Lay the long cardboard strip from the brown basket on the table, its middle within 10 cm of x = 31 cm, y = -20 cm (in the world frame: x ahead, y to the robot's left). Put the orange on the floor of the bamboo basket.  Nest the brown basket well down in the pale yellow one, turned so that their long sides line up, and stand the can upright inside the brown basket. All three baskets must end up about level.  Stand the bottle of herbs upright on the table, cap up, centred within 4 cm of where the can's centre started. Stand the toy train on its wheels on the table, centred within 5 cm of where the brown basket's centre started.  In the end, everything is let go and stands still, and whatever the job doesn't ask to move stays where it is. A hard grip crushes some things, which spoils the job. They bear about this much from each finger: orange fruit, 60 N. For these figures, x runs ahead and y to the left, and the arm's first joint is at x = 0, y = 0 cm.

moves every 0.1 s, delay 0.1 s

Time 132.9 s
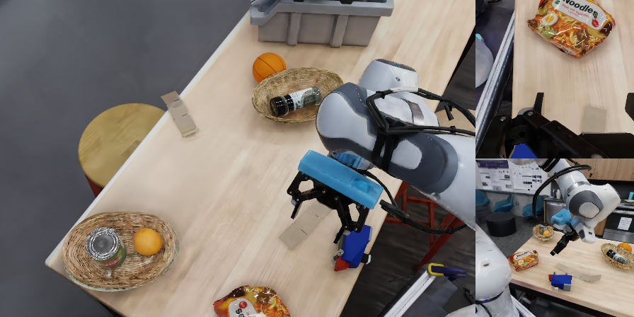C560 R538717332467581451419502558088e585608261

R532510499496530507500
R529511501498529507500
R525512502499526507500
R520510503499522506500
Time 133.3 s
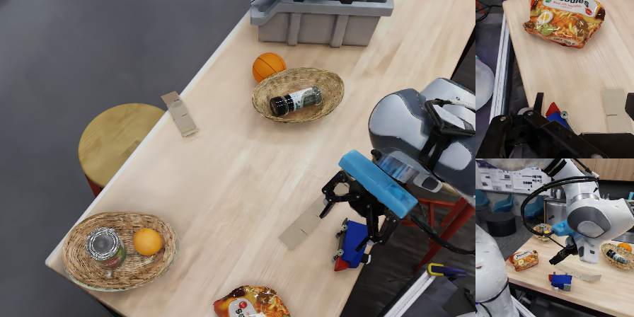C560 R549720331451576457436503577088e587609256

R511507503500516504500
R508506504501514503500
R506505505501513503500
R506505505501512503500
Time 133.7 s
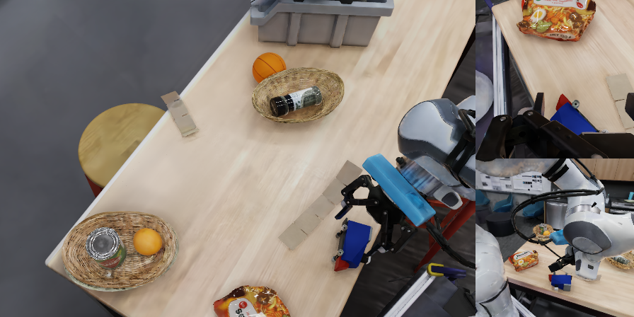C560 R554722331443573463448502585088e588610253

R507504505501512503500
R507504505501511502500
R507504506502511502500
R507504506502511502500
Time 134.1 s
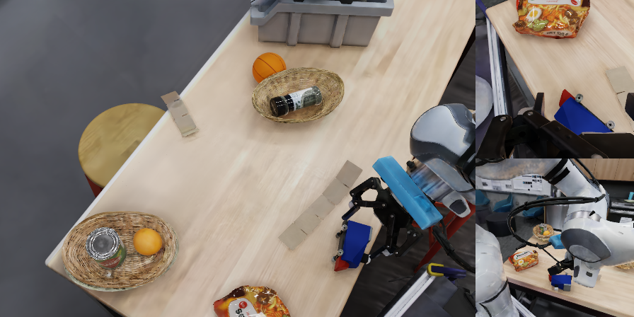C560 R557723331439572466454502589088e588610253

R505504506502510502500
R502502505502508502500
R500501505502507502500
R498501505502506501500
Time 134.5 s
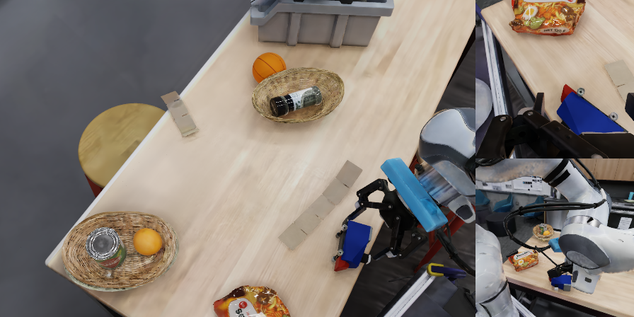C560 R559724331437571469458502591088e588610252

R498501505502505501500
R498501505502505501500
R499500504502504501500
R500500502
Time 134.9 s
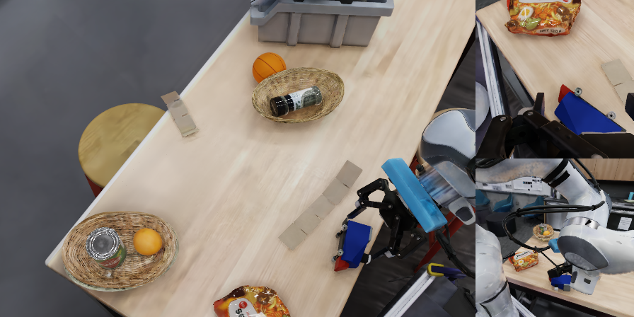C560 R559724332435571472461501592088e588610252

hold
hold
hold
R511505501499507501500
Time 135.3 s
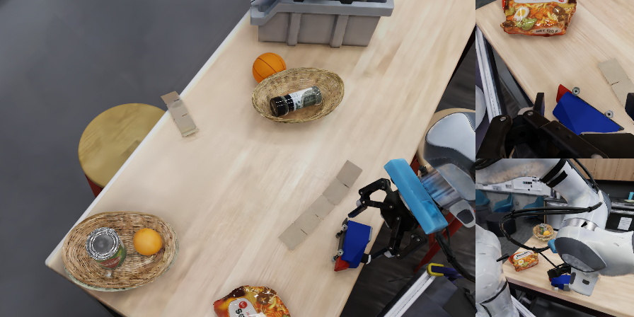C560 R559724332434571474463500593088e588610250

R523510502498515503500
R533514501498522506500
R539516501498525507500
R529512500498518506500
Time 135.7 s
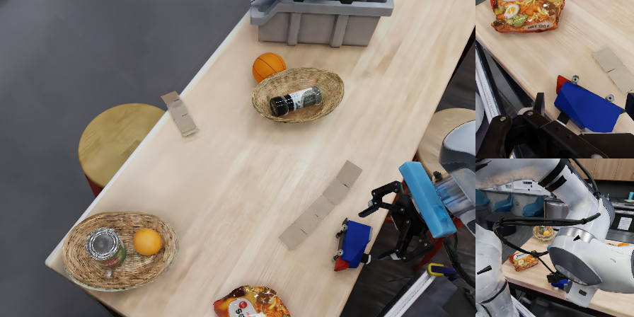C560 R565726333429569484478500597088e587611249

R526512500499515505500
R524512501500513505500
R525514502500513504500
R520512500500509503500
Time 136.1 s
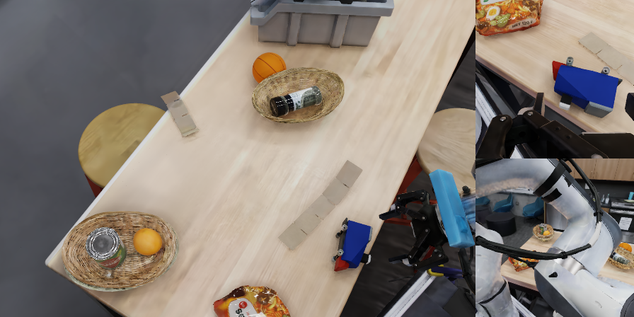C560 R572729333424565497497501600088e587611247

R518511500500507503500
R516510500501506503500
R516510500501506502500
R515510499501505502500
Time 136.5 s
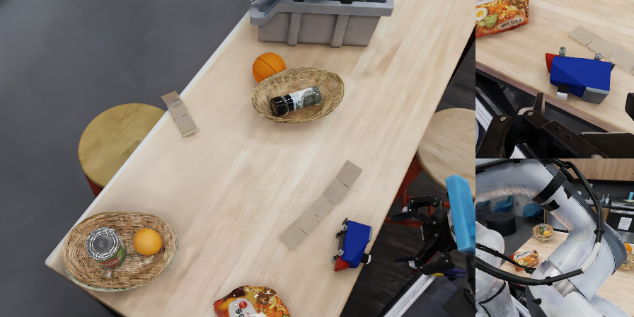C560 R577730333422562505508501600088e587611248

R514510499501504502500
R514509499501504502500
R514509499501504501500
R513509499501503501500
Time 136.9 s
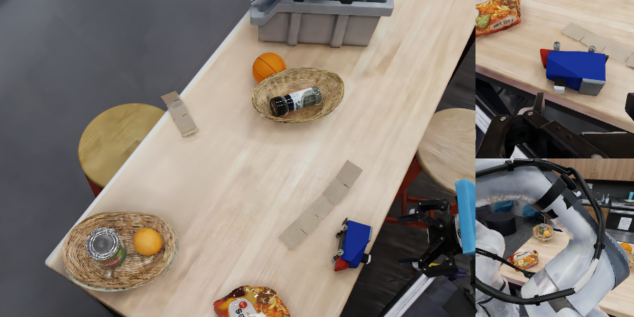C560 R580731333421561511514501599088e587610249

R510507499e498496516
R508507498
R506506498
R505506498
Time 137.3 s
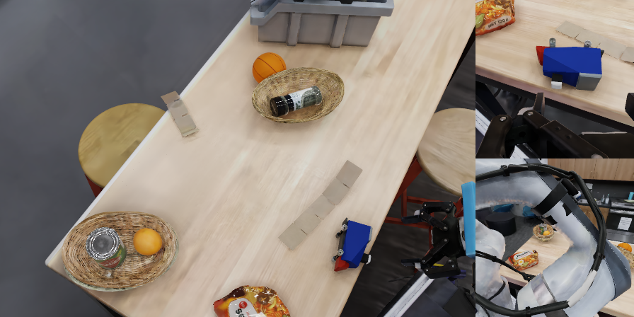C560 R581732334421560514518501598088e587610251

R504505498
R504504498
R504504498
R504502499
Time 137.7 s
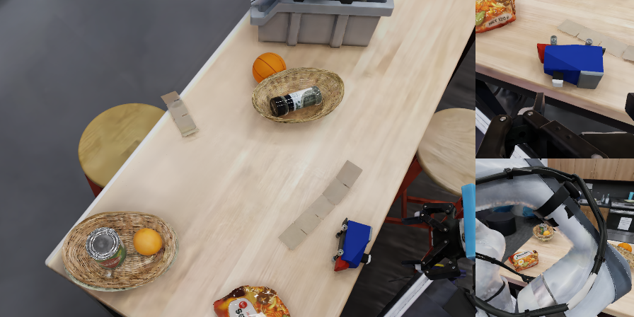C560 R582733333421560514517501598088e587610252

R504500501
R503499502
R501498501
R499497500
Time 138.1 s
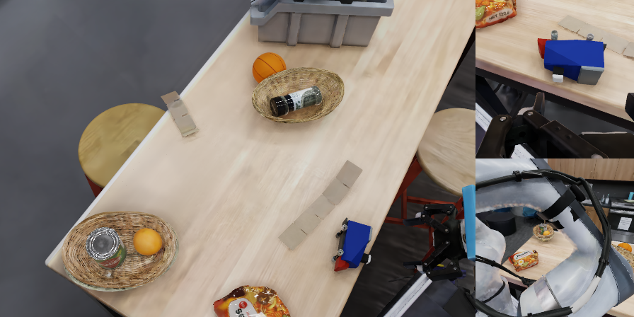C560 R583734333421560513517500599088e587609254

R498497500
R499498500
hold
hold
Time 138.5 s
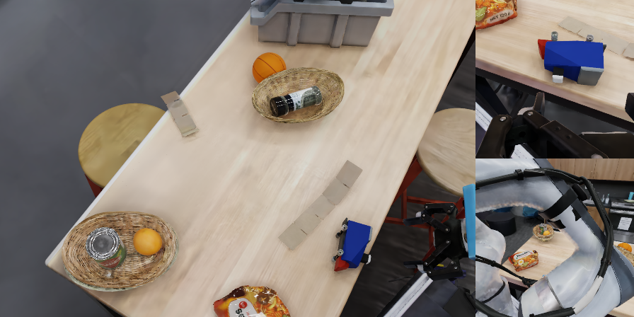C560 R583734333421560513516501599088e587609255

hold
R490509506
R481518512
R473526513
R469535509
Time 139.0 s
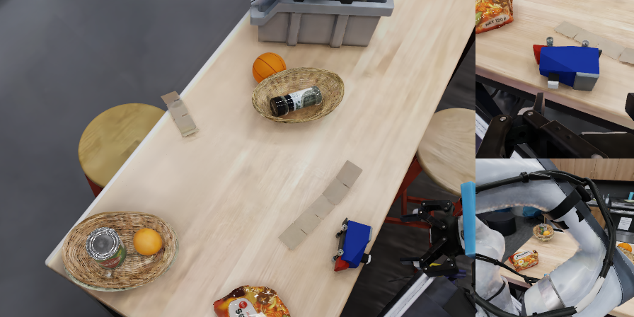C560 R580734336420558514517500598088e587609257

R473534502499499497500
R478530497499499497500
R483524495499500497500
R485519495
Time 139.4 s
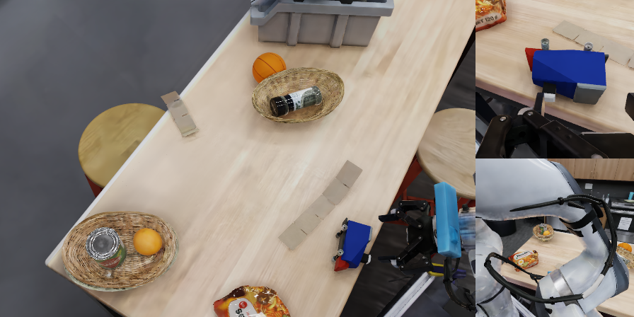C560 R572741338420558513516501599088e588608265

R487517495
R487515496
R489514496
R490513495500500497500
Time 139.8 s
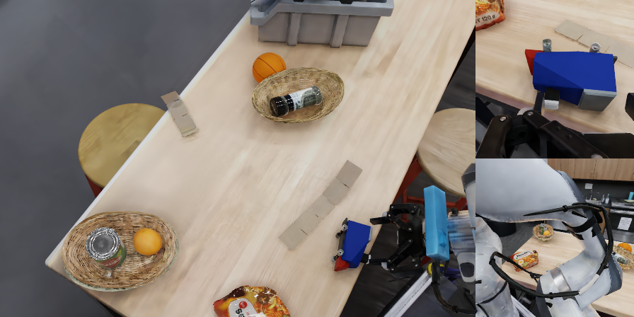C560 R568744338419558513517501599088e588608268

R493511495500500497500
R496510495500500497500
R498508496500500497500
R499508496
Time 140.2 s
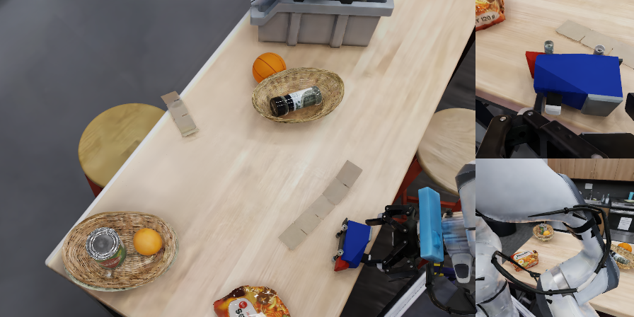C560 R566745337420558513516501599088e588608269

R499508496500500497460
R499508496500500497460
R498506497500500498460
R498504498500500499460
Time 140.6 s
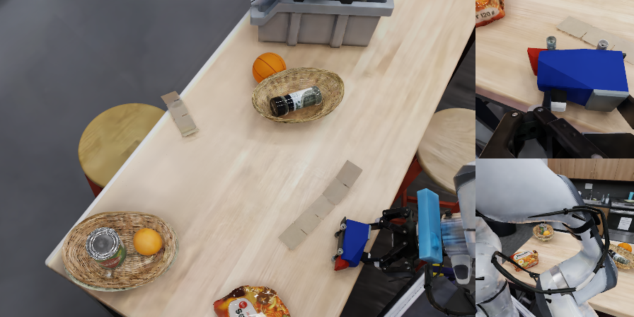C560 R566746337420559513516501599074e588608269

R498504498500500499460
R498504497500500499460
R499504497
R499504497
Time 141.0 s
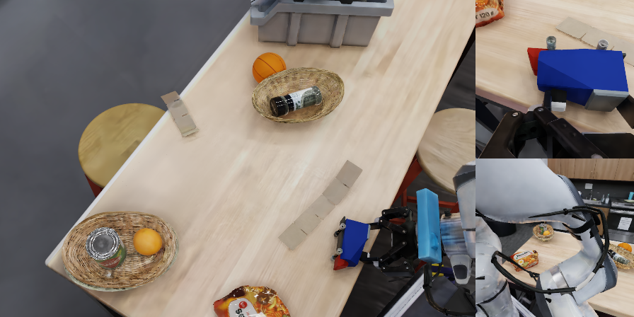C560 R566746337420559513516500599073e588608268

R499504497
R499504497
R497484500
R495464504
R489448514
R484435525e492510426
R488446521501503500490e492509441
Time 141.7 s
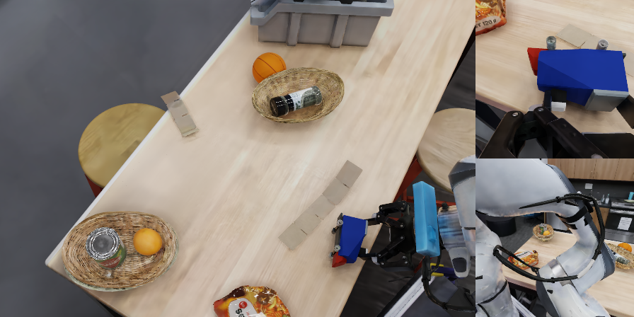C560 R564740339421560511514501599073e587608262

R494461511
R501477502
R503487496498501502490
R504491494497501502490
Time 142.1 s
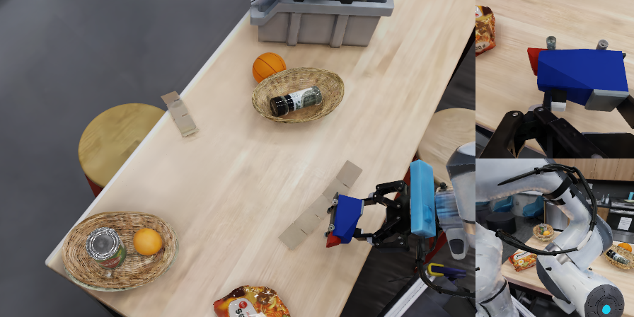C560 R561731345422561514516497599073e586610251

R503492494497500502490
R503491496
R502492498
R501494501
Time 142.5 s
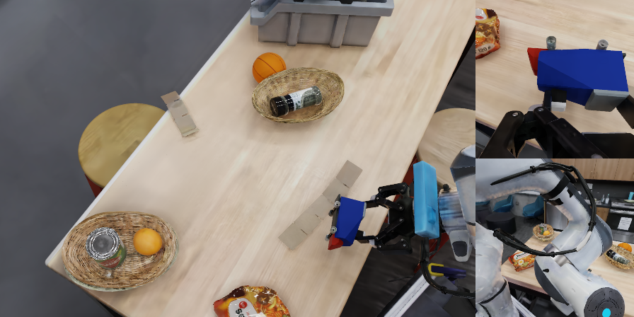C560 R561730343421560513517500599073e586610250

R500496502
R500498502
hold
hold
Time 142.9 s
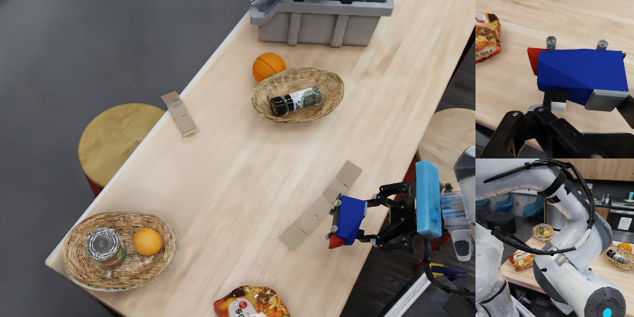C560 R561728343421560514517500599073e585611248

hold
hold
hold
hold
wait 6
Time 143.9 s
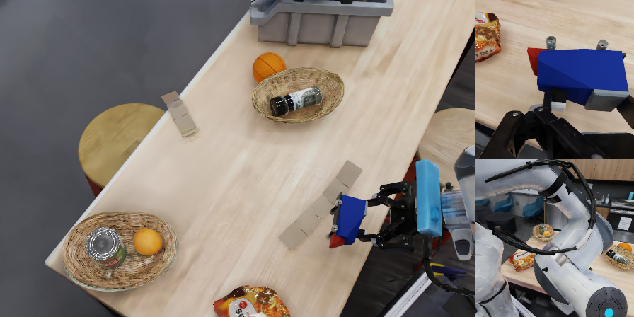C560 R562728343421560513517500599073e585610248

hold
hold
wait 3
R499495500499494495490
R499491500499487490490
